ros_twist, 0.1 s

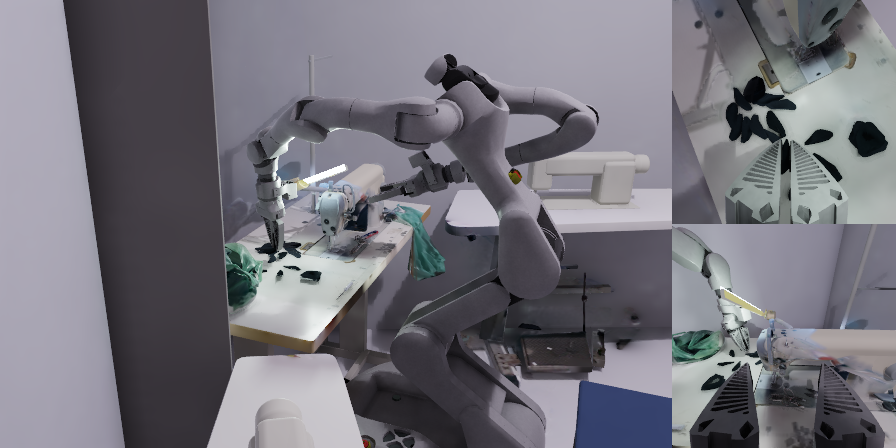R 282 -259 210, 93 1 -37, 2 -100 1, 119. L 559 -58 62, -2 -15 -99, -88 47 -5, 14. Camera -327 1667 840, 34 -87 -34, -93 -37 0

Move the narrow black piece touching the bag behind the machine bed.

right_twist: {linear: {x: 0.000, y: 0.000, z: 0.000}, angular: {x: 0.00, y: 0.00, z: 0.00}}
right_gripper: {position: 0.119}
left_twist: {linear: {x: 0.014, y: -0.083, z: 0.001}, angular: {x: -0.24, y: 0.10, z: 0.46}}
left_gripper: {position: 0.012}
